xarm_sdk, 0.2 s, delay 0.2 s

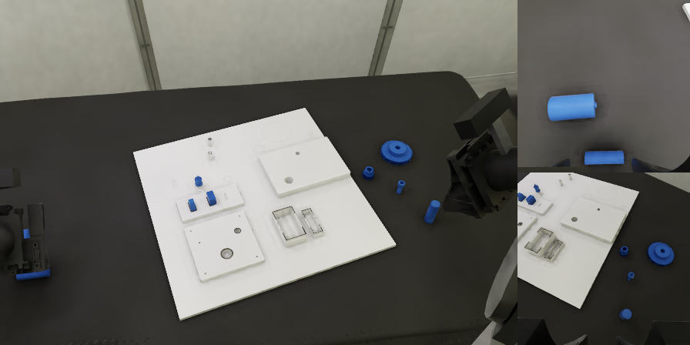R 283 -374 125, 57 41 -71, 57 -82 -1, 31. L 332 307 42, 60 -1 -80, -2 -100 0, 70. Camera -121 -5 711, 66 -10 -75, -16 -99 -1
right.set_servo_cartesian([283.4, -373.6, 125.0, -179.4, -44.6, 34.4])
right.set_gripper_position(361)
left.set_servo_cartesian([332.4, 306.6, 41.8, 180.0, -36.6, -1.2])
left.set_gripper_position(798)

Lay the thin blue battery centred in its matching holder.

right.set_servo_cartesian([283.5, -373.5, 125.0, -179.5, -44.6, 34.5])
right.set_gripper_position(357)
left.set_servo_cartesian([337.4, 303.1, 21.1, 179.6, -34.8, -0.5])
left.set_gripper_position(804)
